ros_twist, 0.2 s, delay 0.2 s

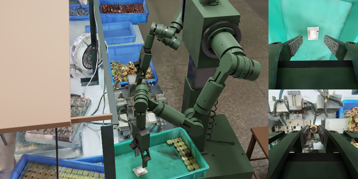R 362 -5 181, 21 0 -98, 0 -100 0, 27. L 425 468 83, -1 0 -100, 31 -95 0, 65. Camera 616 1510 1346, -12 -77 -62, -99 15 0

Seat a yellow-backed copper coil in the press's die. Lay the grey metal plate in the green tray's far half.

right_twist: {linear: {x: -0.016, y: 0.117, z: -0.061}, angular: {x: -0.01, y: -0.01, z: 0.00}}
right_gripper: {position: 0.016}
left_twist: {linear: {x: -0.037, y: -0.169, z: 0.143}, angular: {x: -0.08, y: 0.19, z: 0.21}}
left_gripper: {position: 0.066}
